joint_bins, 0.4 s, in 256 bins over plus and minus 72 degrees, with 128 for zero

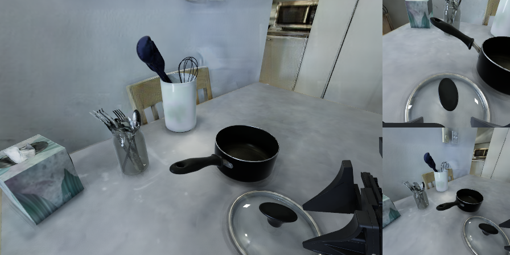R joints 29 107 37 48 7 2, 400 201 56, 86 34 -38, 37 -93 1, 72. Camera 393 475 373, 64 -56 -52, -67 -75 -2

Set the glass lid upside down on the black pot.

127 139 134 137 127 127 254
